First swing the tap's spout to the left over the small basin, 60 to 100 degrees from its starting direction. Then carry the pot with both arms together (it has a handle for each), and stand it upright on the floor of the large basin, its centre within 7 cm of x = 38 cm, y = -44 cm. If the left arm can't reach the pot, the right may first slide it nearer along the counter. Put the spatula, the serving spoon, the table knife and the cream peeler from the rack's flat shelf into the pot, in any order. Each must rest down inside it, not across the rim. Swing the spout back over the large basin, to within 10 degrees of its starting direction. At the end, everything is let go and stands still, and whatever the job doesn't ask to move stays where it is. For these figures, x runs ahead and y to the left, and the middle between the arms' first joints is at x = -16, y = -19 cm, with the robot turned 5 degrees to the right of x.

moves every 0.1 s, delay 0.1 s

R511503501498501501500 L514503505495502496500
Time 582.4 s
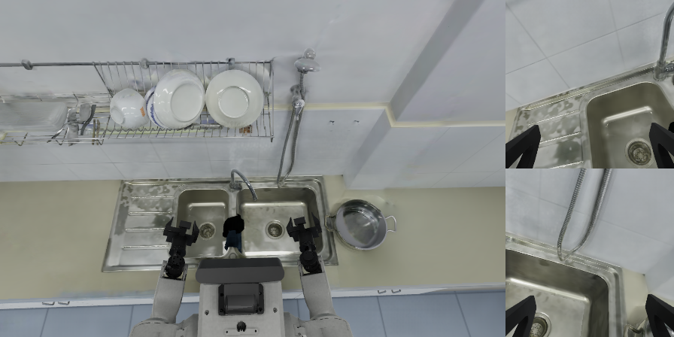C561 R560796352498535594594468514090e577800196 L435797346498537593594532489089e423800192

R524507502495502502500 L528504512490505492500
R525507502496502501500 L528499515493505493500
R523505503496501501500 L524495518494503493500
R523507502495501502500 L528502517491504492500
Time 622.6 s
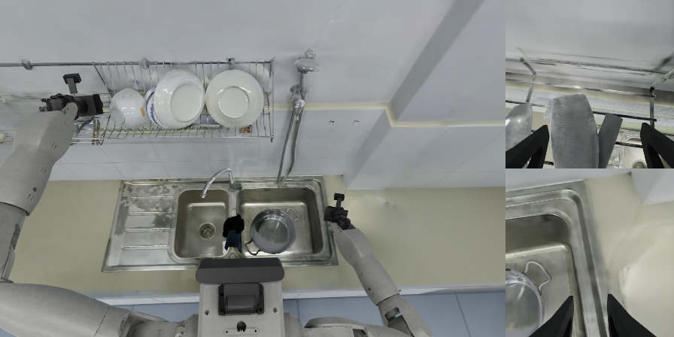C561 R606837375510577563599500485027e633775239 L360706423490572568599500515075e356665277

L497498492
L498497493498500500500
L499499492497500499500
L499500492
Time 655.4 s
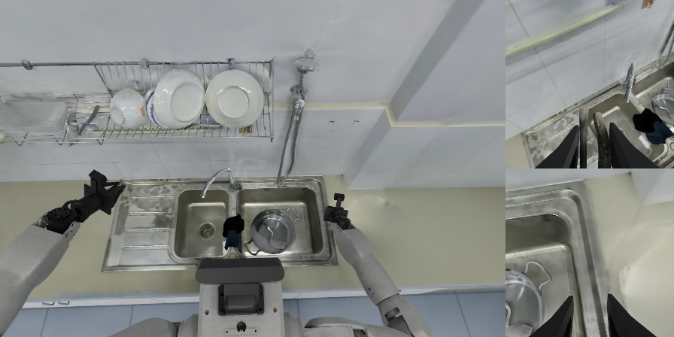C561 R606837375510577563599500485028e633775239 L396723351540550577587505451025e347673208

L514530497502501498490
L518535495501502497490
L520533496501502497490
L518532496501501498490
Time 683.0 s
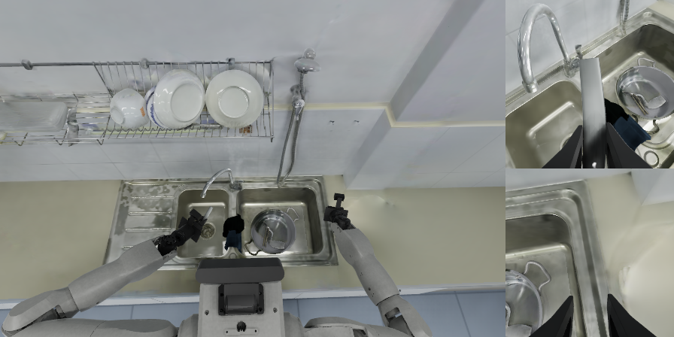C561 R606837375510577563599500485028e633775239 L459803349551555566577504437019e348748248

L531517508498502502490
L531518507498502502490e525538512
L533518507499502502490e526538512
L533518506499501501490
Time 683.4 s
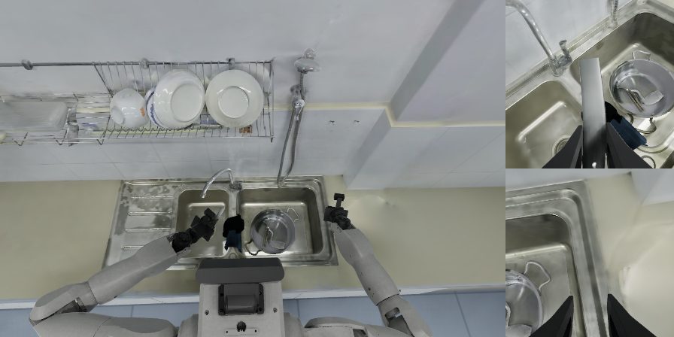C561 R606837375510577563599500485028e633775239 L470809353550558564575506435019e357761254

L533523501496502502490
L532521504497502502490
L531516509499502502490
L531516509499502502490
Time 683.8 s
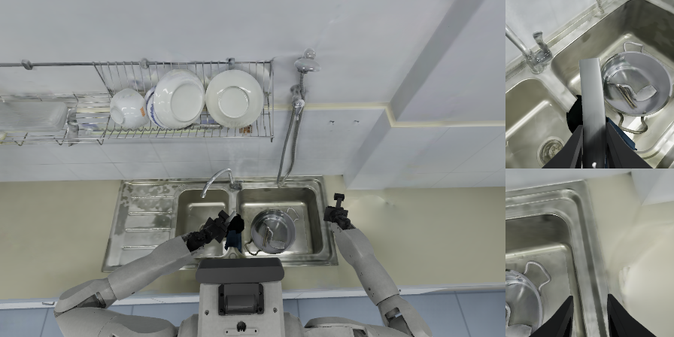C561 R606837375510577563599500485028e633775239 L481819352550564559573505432019e365771258

L532518508498502502490
L532518506498502502490
L532518507498502502490
L532517507498502503490
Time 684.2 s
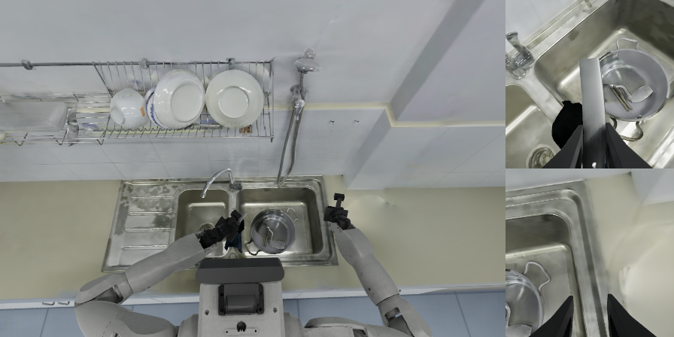C561 R606837375510577563599500485028e633775239 L492828354550567555571505430019e375779265

L532517508498502503490
L533517507498502502490
L532518507498502502490
L529517506498502502490
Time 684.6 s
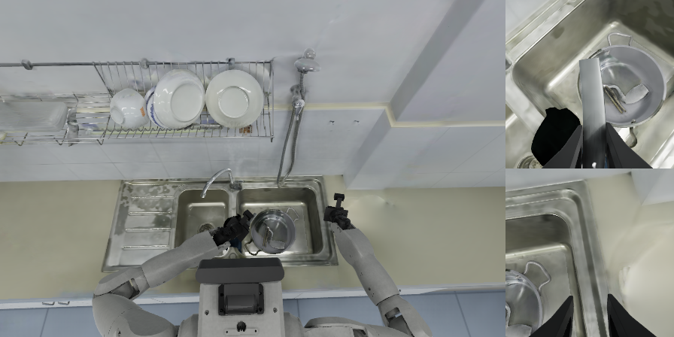C561 R606837375510577563599500485028e633775239 L504836355548572551569505428019e386786270

L520509505
L516506506500501501490
L514508505500501502490
L513509505499501502490
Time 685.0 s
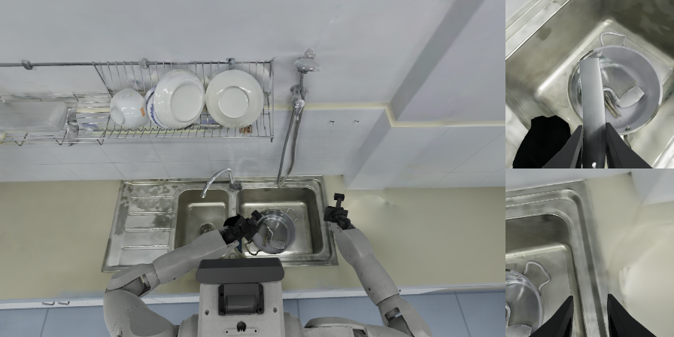C561 R606837375510577563599500485028e633775239 L511841357547574549567505426019e393789274

L514506503e510498514
L511504504500501500490e507496514
L507501507
L505500509501500501490
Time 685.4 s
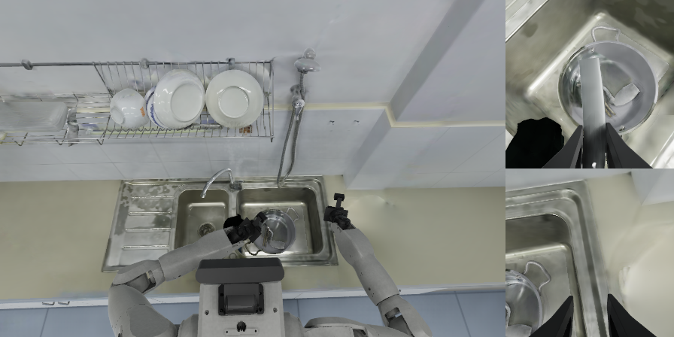C561 R606837375510577563599500485028e633775239 L516845356547576546565505424019e397789278

L507501505
L509501504
L507503503499500500490e505496512
L504502503e502495511
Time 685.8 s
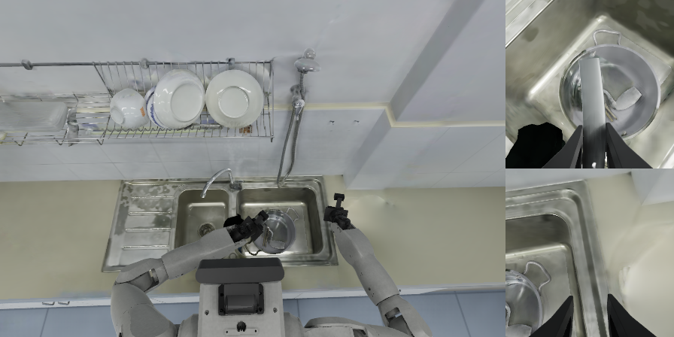C561 R606837375510577563599500485028e633775239 L519847356547576545565505424019e399789280

L501497506
L500494508
L500497505
L500498504
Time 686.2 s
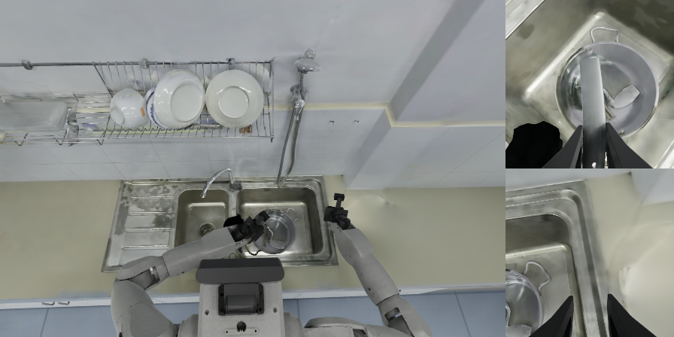C561 R606837375510577563599500485028e633775239 L519847357547576545565505424019e399788282

L500498504
L500498503
L501499501
L501500500
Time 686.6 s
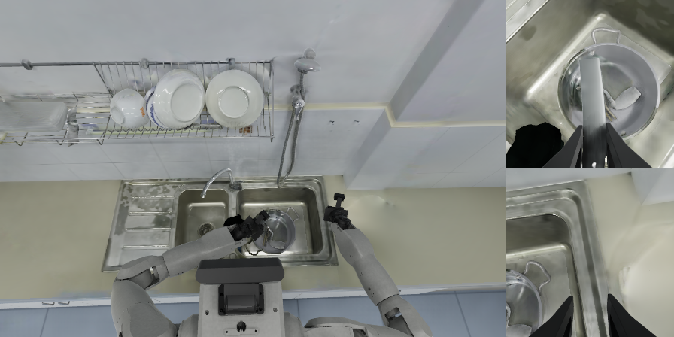C561 R606837375510577563599500485028e633775239 L519847358547576545565505424019e400788282

hold
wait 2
L510511501499501502490
L520522502498502503490
L528525502497503503490
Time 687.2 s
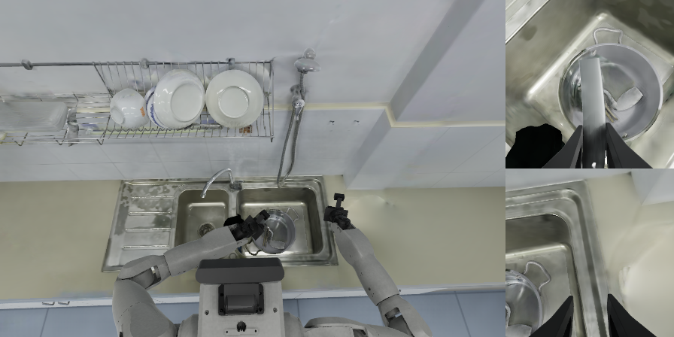C561 R606837375510577563599500485028e633775239 L521851360545577545565506425019e404789283

L528527499496503503490
L523530501496502503490
L519531502496501504490
L514534500496499504490
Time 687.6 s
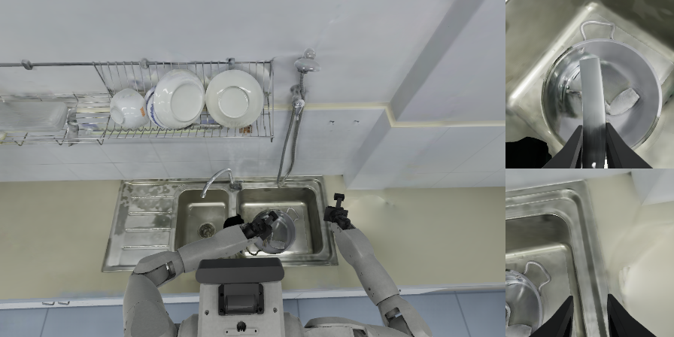C561 R606837375510577563599500485028e633775239 L529861360543581540563505423019e414792287

L513535499495499504490
L511536497494499504490e526503506
L507537497495498504490e524502505
L504536498495498503490
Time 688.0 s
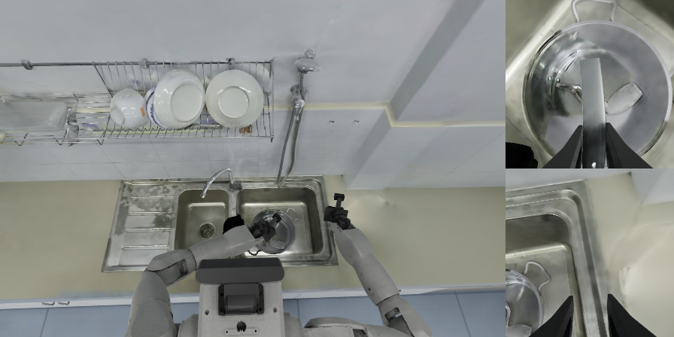C561 R606837375510577563599500485028e633775239 L533875360537586535564503424019e424794289

L503534500495498503490
L502535499495498503490
L503537497495498503490
L504537495495498503490
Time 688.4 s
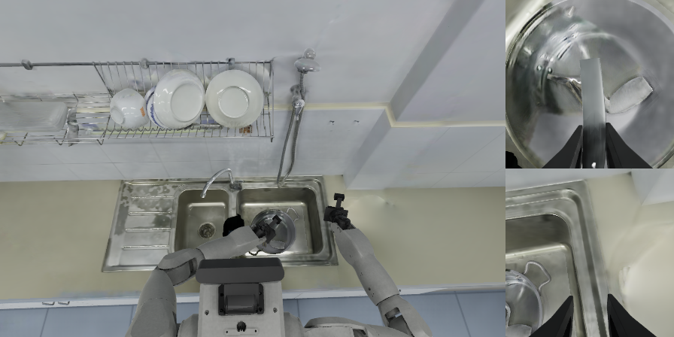C561 R606837375510577563599500485028e633775239 L533891362532590531567502426019e435795290

L504537495496498503490
L504537495496499502490
L503529495497499502490
L502529495
